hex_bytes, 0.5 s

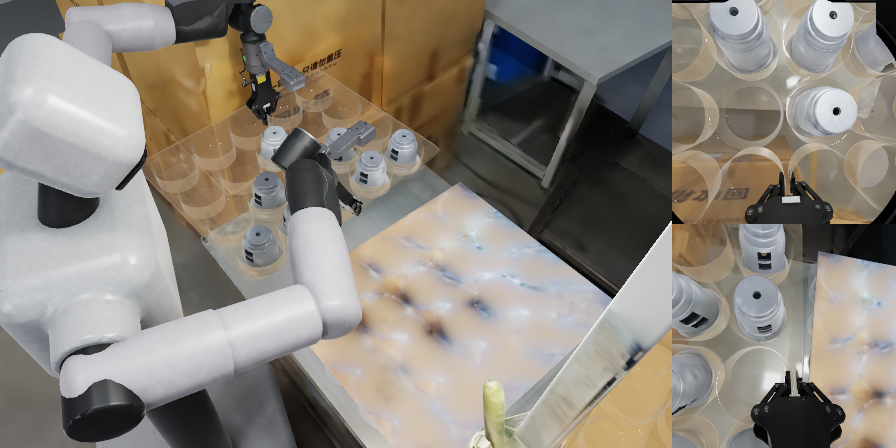R 37 895 767, 41 89 22, 67 -13 -73, 8. L -176 902 1073, 5 99 -14, -73 -6 -68, 7. Camera 1045, 0 78 63, 100 0 0

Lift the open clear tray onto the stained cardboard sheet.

8047FE7FE800800800FFF7FA80980B800800800FFF
